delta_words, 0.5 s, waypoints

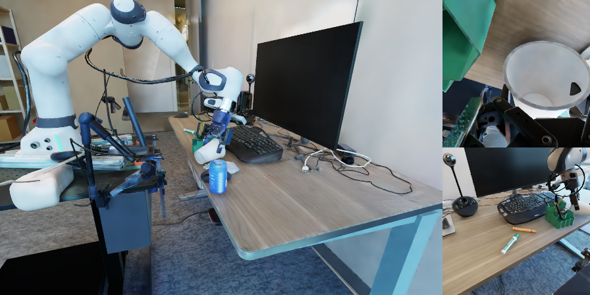R -36 322 871, -28 91 -30, 74 0 -67, 78. Camera 372, 0 34 94, 100 -1 0

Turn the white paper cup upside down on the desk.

R right 2 down 5 away 1 tipaway 0 open 11
